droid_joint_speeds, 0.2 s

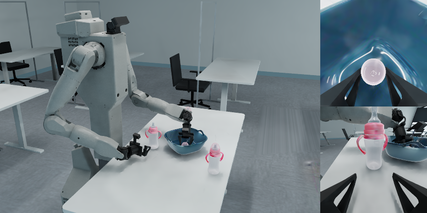R joints 22 -28 14 94 -11 19 54, 327 -98 51, 28 94 -18, 96 -29 0, 89. L joints 13 11 -19 -74 -32 14 68, 572 35 28, 10 -63 -77, -99 -16 0, 59. Camera 994 -1663 951, -31 89 -34, 94 33 0

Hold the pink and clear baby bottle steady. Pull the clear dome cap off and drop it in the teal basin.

[0.00, 0.00, 0.00, 0.00, 0.00, 0.00, 0.00, 0.00, 0.00, 0.00, 0.00, 0.01, 0.00, 0.00, 0.00, 0.79]
